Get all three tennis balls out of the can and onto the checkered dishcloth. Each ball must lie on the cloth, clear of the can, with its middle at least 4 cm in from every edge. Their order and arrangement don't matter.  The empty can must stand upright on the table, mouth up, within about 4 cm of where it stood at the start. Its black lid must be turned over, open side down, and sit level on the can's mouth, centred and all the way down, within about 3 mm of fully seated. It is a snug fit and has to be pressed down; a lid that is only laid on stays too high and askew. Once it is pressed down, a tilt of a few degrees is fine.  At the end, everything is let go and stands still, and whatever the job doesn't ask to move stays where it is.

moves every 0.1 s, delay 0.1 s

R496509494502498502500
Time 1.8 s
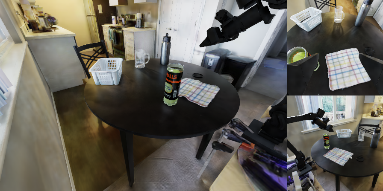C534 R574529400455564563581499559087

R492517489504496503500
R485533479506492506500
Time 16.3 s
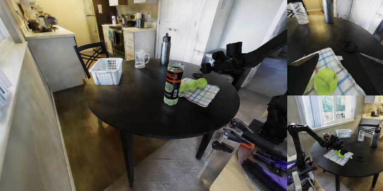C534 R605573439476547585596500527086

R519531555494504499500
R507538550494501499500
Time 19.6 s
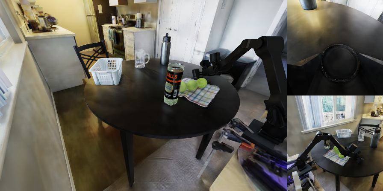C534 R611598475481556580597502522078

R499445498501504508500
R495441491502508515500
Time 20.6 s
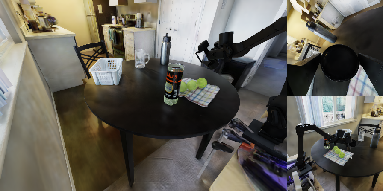C534 R593556452469532589551585487078

R472475462495504545500
R471475463494501544500
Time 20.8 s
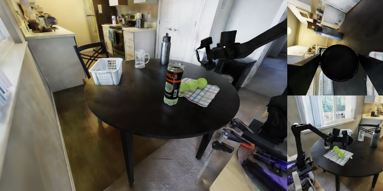C534 R589552447465527590530594484078

R472476464493499544500
R471476464492497542500
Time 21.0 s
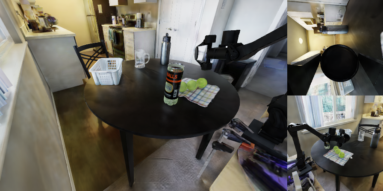C534 R583547439460519590500598479078

R471477464490495541500
R471478463489493540500
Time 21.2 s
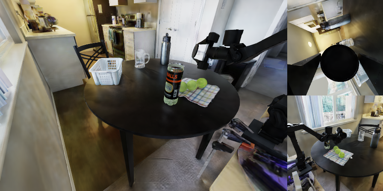C534 R577543432454512588473592473078

R471479463489491538500
R471480464488490536500
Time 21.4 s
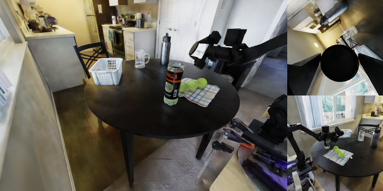C534 R569537423447504585446575463078

R471480463487488535500
R471481462486486533500
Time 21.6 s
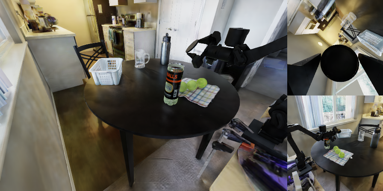C534 R565534418442499582436562455078

R471482461486485531500
R471485459487484527500
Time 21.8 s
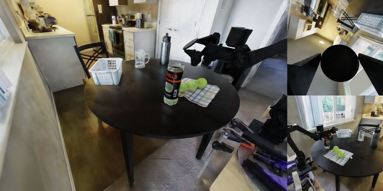C534 R559531410436494577428541444078

R471488458487483523500
R471494457490483517500
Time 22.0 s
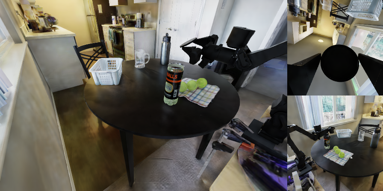C534 R551528400428487569430518431078

R470500455493483513500
R474511461495485509500
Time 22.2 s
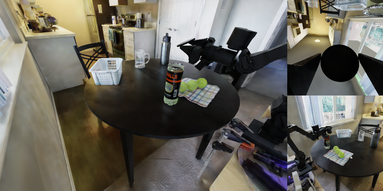C534 R546527393424485563436510424078

R478518469495488507500
R487525485497494504500
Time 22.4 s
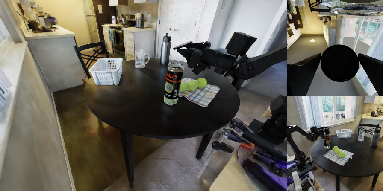C534 R541530386419482556443504418078

R493528495499498502500
R498517501
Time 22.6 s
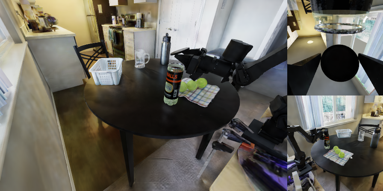C534 R539535383417481553446501416078

R500505500
hold
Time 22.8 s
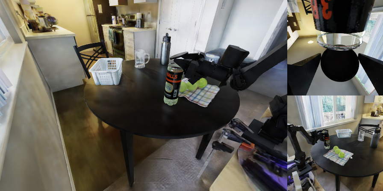C534 R538538383417481553446501416078

hold
R498506502
R496512504
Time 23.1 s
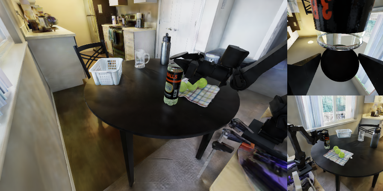C534 R538539383417481553446501416078

R497515503
R499513502
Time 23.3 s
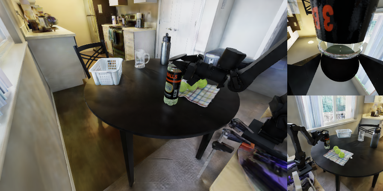C534 R538542384418481554445501416078

R499512501
R499511501
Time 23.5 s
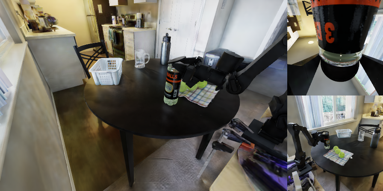C534 R537544385418481554445501416078

R500506500500500500514
R500503499500500499509
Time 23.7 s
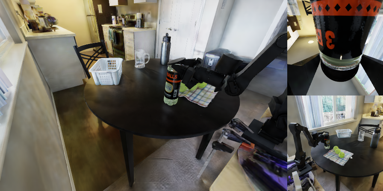C534 R537545385418480553445501416079

R500502499499500499506
hold
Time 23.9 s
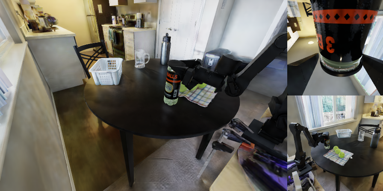C534 R537546384418482554445501416087

hold
hold
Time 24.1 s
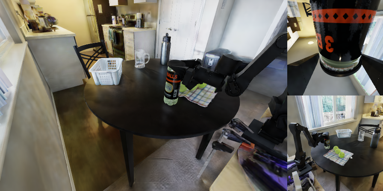C534 R537546384417482553445501416086

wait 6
R505497497498500497500
R510494494496500494500
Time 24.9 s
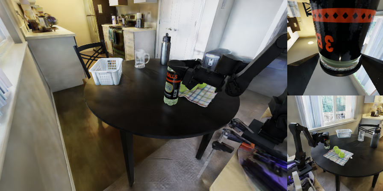C534 R538546384417482553446501416086

R510491495493500488500
R507490496490500484500
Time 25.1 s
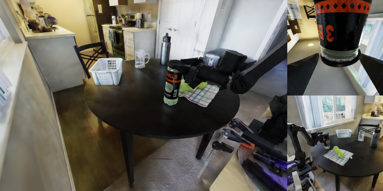C534 R540544383417488554445501416086

R502486499486500478500
R499484501484500475500
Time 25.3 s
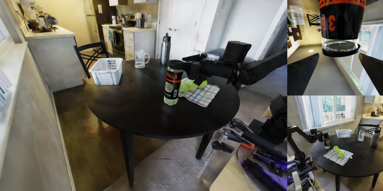C534 R541542382416503555445501416086

R498488501485500477495
R498494501488500481495
